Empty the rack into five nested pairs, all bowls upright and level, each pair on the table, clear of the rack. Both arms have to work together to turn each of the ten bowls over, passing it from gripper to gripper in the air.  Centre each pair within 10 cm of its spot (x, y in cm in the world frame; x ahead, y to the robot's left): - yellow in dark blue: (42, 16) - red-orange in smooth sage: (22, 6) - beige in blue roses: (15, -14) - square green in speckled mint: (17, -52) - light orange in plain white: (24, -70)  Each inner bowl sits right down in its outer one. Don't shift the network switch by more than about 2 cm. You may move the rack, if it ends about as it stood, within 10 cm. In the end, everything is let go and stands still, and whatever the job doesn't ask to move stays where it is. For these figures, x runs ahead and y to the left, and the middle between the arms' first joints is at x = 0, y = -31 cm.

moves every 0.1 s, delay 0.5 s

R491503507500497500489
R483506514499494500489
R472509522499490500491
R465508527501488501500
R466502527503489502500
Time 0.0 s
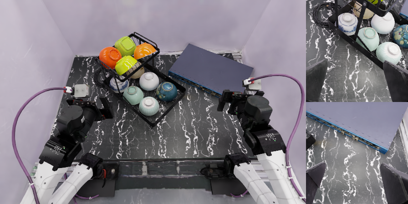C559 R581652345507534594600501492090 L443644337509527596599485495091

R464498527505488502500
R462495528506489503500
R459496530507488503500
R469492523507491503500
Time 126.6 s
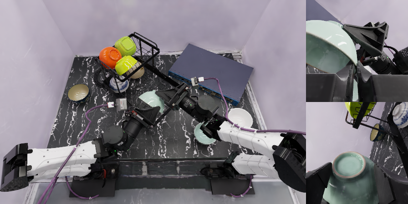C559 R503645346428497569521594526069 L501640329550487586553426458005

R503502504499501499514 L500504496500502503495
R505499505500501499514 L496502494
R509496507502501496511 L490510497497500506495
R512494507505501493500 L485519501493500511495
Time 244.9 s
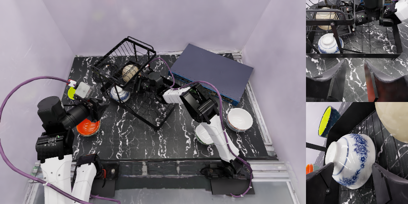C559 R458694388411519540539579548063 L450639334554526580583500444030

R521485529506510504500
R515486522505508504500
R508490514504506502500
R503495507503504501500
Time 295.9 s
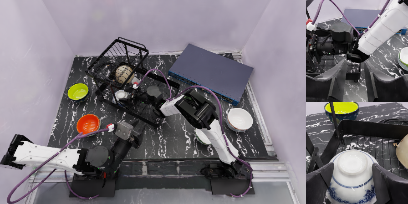C559 R452688374406497533533501594063 L486644315549493587587496450030

R500503502500501499490 L506495501
R500503501500501499480 L506494500
R501504500499500499483 L506492500
R502498500499500499483 L506492501
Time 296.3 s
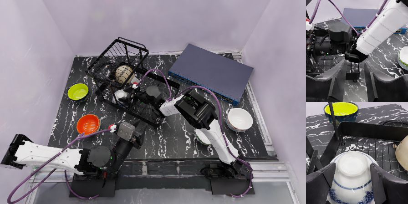C559 R451687374406496534533501594056 L487645315550493587587497450030

R503492499499500499483 L507491501
R504485499 L507490501
R506479498 L507489501
R510476499498501500490 L507488501500500497500
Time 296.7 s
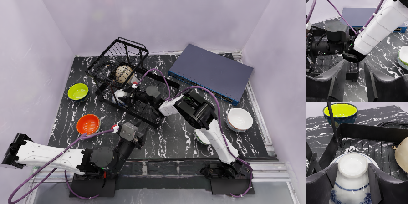C559 R451687374406495534534501594049 L489646315550493586586498450030

R514474499496501501490 L507487501500500496500
R517471499495501503490 L507486502500500496500
R518467500494501505490 L507486502500499496500
R522463503493502507490 L507486502500499496500
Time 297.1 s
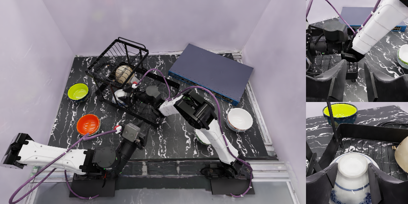C559 R451687375406495534534501594049 L490647315550494586586499449030

R526459504492503509490 L507486503500499496500
R534451505490505512490 L506486503500499496500
R540444506487506514490 L506486503500499496500
R534444507491506514490 L505486503500499496500
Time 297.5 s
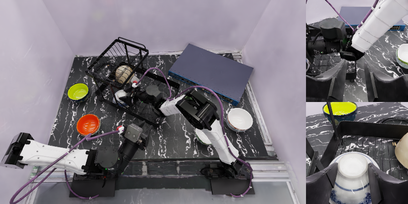C559 R453686374406499535535504593049 L492647314551494586586500449030

R534437504490507517490 L504485503499498495500
R534432500489507519490 L504485504499498495500
R527436495492505517490 L504486504500498496500
R527428492492505520490 L504487504500498496500
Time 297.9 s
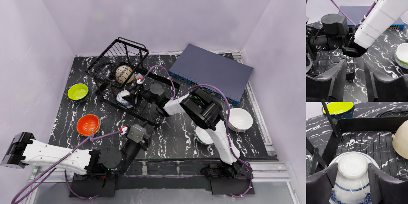C559 R459685374408502538538516591049 L494648314552495586586501448030

R528425489491507522490 L504488504500498497500
R532429482487507523490 L504487504500498497500
R533428480485508525490 L504487504500498497500
R531428478485509526490 L505486504500498496500
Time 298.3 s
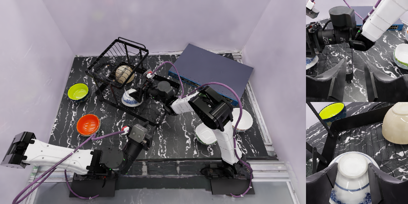C559 R469682375411505546545534583049 L496648314552495585586500448030

R531432477484509526490 L505487504500499496500
R530436475484509526490 L505487504500499496500
R529440472483508526490 L504487503500499496500
R528445470483508526490 L505486503500498496500
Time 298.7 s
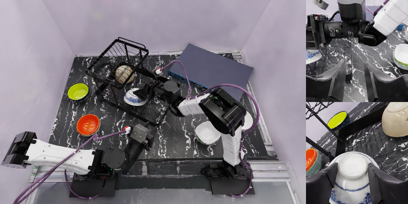C559 R476673372415504552546552572049 L497648314552495586586500448030

R527450468483507526490 L505487503500498496500
R526454467483507526490 L505486503500498496500
R526457468483507526490 L504486503500498496500
R520462477488506521490 L503486503500498496500
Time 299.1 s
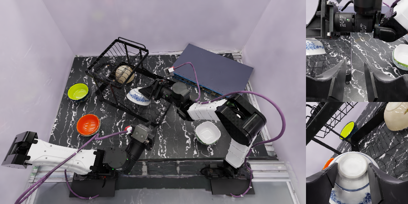C559 R484663366421502561544572554049 L498648314552495585586500448030

R519464479490505521490 L503487503500498497500
R518468481491505520490 L503487503500498497500
R519472480491504519490 L503487504500498497500
R516471483494503517490 L502487504500498497500
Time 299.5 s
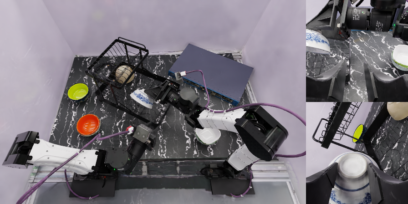C559 R491657358426503567535587534049 L499648314552495585586500448030

R514468486497503517490 L502488504500498497500
R513470487498503516490 L502488504500498497500
R512473486498502515490 L502488504500498497500
R512472486499501514490 L501489503500499497500
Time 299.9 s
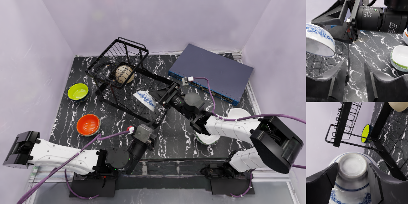C559 R496654352431505572526595519049 L499648314552495585586500448030

R512471487499501514490 L500494502
R512471487499501514490 L500498501
R510473488500501514490
R508475490501501512490
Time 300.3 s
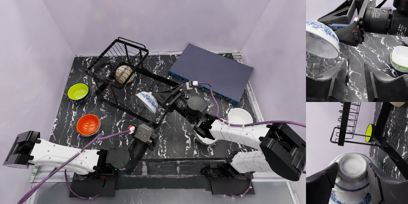C559 R499653349433507574520598509049 L500647314551494586586499449030

R506476492503500510490
R506476493504500509490
R505474494505499510490
R505473493505499510490
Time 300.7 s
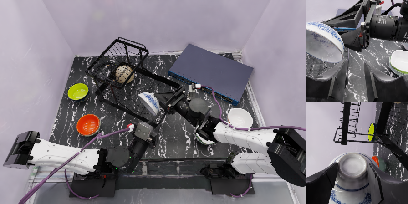C559 R501651347435507575515599504049 L500645315550493586586497450030

R504473494505499509490
R502477496505499508490
R500483498504499506490
R499492499503499503490
